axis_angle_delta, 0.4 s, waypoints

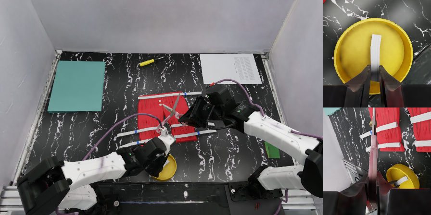R 251 -46 162, 46 59 -66, -25 -63 -73, 9. L 115 54 36, 28 -51 -81, -71 -68 18, 12. Camera -171 92 945, 52 -7 -85, -10 -100 2

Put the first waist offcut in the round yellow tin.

right position: 2.1 1.2 7.2; rotation: 0.94 -0.28 0.20 23.1; gripper: 0.0
left position: 0.7 -0.4 -0.8; rotation: -0.57 -0.63 0.53 2.8; gripper: 2.5
